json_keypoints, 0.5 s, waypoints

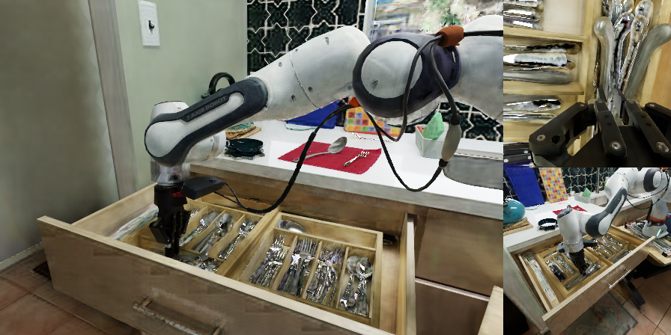R 716 218 -139, -15 16 -98, -40 89 21, 19. Camera 140 527 298, 66 -67 -34, -71 -71 0
{"arm": {"points": [733.7, 198.9, -21.8, 723.5, 200.5, -142.9, 707.8, 234.9, -134.9]}}

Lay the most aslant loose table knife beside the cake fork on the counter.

{"arm": {"points": [715.6, 194.8, 15.2, 714.8, 185.1, -107.0, 689.4, 228.0, -99.8]}}
